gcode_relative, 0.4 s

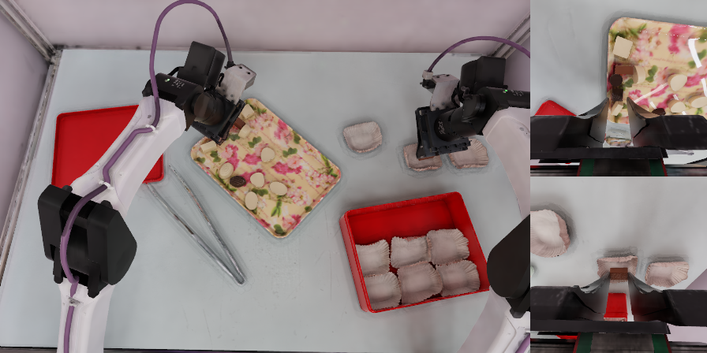R 478 -354 42, 29 5 -96, 19 -98 0, 34. L 516 113 45, 35 -24 -91, -58 -81 -1, 33. Camera 161 0 750, 33 1 -94, 2 -100 0

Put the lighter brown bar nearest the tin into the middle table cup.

T1 G91 G1 X-0.2 Y0.1 Z-0.1 A0.3 B0.1 C0.2 S22.7
T2 G91 G1 X-0.4 Y0.4 Z-1.1 A0.0 B0.1 C0.0 S32.3
